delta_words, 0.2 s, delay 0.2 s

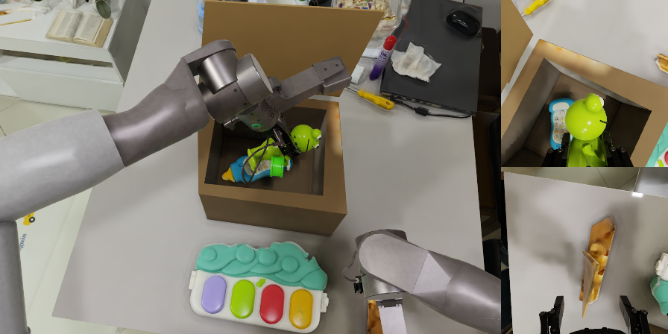R 253 790 97, 31 95 1, -95 31 -2, 70. L 75 692 353, 39 91 14, 36 -1 -93, 39. Camera 927, 0 92 40, 100 0 0

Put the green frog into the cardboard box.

R close 25 L left 1 down 26 away 2 tipaway 1 ccw 1 close 39
